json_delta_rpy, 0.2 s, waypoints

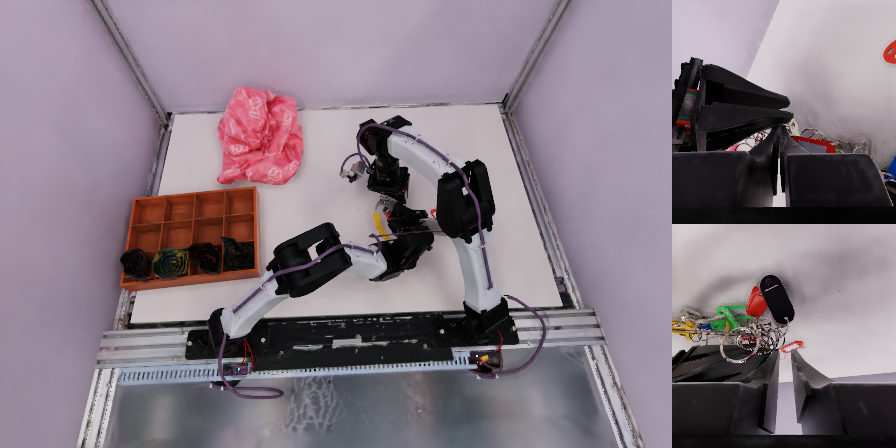R 358 -157 68, -5 -14 -99, 94 -34 0, 15. L 333 -150 67, 95 -26 -16, -28 -50 -82, 2. Camera -177 47 947, 47 -2 -89, -5 -100 0

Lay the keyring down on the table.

{"right": {"position": {"x": 0.5, "y": 3.6, "z": 4.0}, "rotation": {"roll": 1.4, "pitch": -0.3, "yaw": 0.0}}, "left": {"position": {"x": -4.1, "y": -6.7, "z": -2.1}, "rotation": {"roll": -0.3, "pitch": 0.6, "yaw": -1.5}, "grip": 0.00}}
